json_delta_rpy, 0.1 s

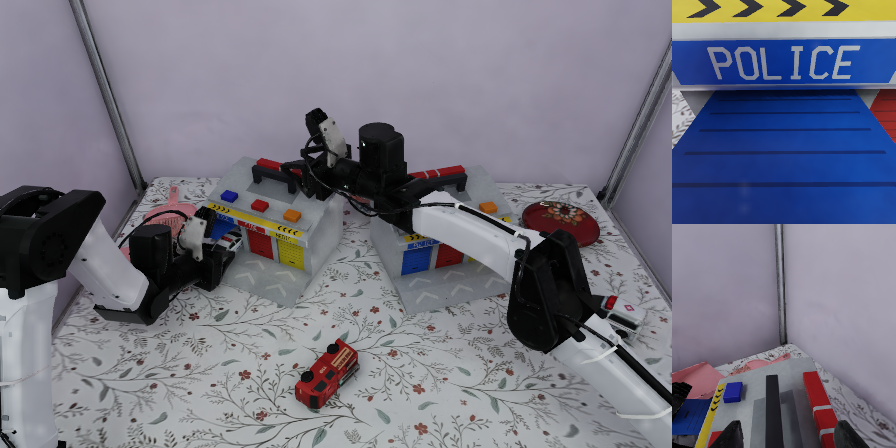R 543 130 211, 52 85 -6, 85 -52 0, 50. L 485 291 31, 84 -39 -37, -43 -90 -2, 39. Camera -173 39 657, 77 2 -64, 2 -100 -1

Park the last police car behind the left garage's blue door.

{"right": {"position": {"x": 0.1, "y": -0.1, "z": -0.7}, "grip": 0.52}, "left": {"position": {"x": -0.9, "y": 0.2, "z": 0.1}, "grip": 0.00}}
